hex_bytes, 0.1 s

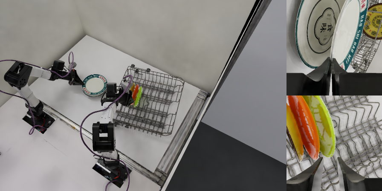R -69 1107 659, 65 54 53, 73 -25 -63, 23. L -432 1189 845, 85 51 15, 52 -85 -3, 3. Camera 1257, 0 85 53, 100 0 0

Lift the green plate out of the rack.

8038028107FA7F8800B978087F8809800800800FFF
